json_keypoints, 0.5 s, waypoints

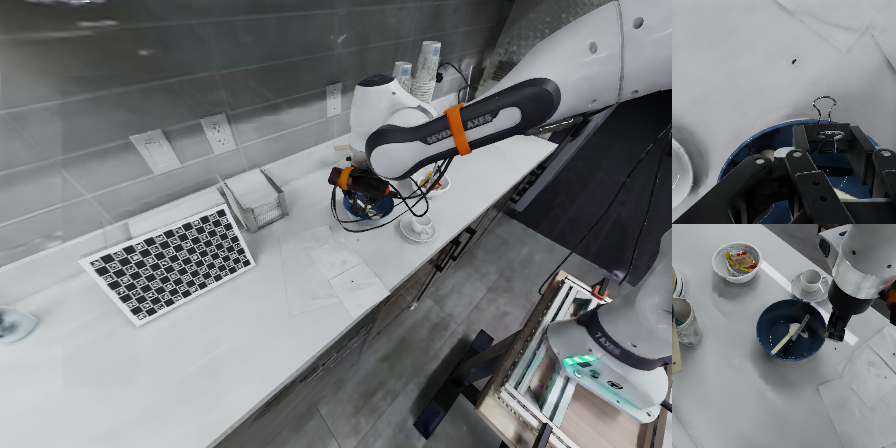R 617 216 120, 3 -4 -100, 88 48 1, 32. Camera 274 599 601, 51 -43 -74, -63 -78 1
{"arm": {"points": [612.4, 220.7, 239.5, 593.7, 203.7, 119.4, 639.3, 228.6, 120.0]}}

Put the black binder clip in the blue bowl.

{"arm": {"points": [651.4, 133.5, 233.3, 637.6, 111.9, 114.5, 673.3, 124.6, 114.1]}}
